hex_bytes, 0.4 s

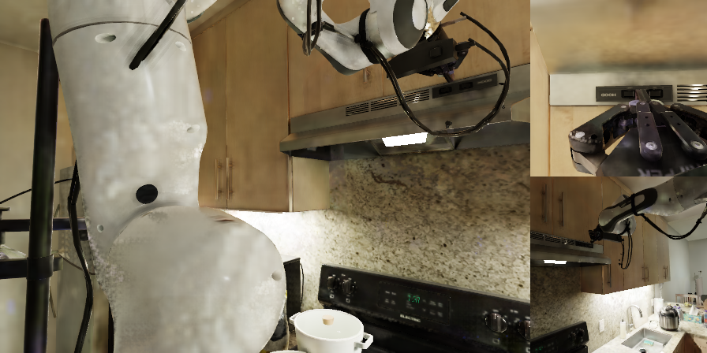R 456 -276 703, 73 38 57, -61 0 79, 0. Camera 676, 0 -5 100, 100 1 0

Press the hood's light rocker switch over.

7CC810888800800800FEF
